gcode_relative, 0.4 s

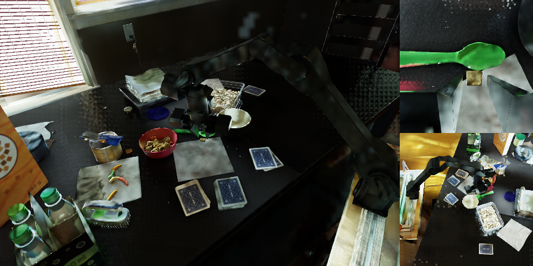R 471 6 25, 8 -21 -98, -95 -31 -1, 29. Camera 96 477 503, 50 -61 -61, -80 -60 -6

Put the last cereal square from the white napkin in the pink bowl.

G91 G1 X1.0 Y1.0 Z-7.7 A-0.2 B0.1 C-0.7 S14.2
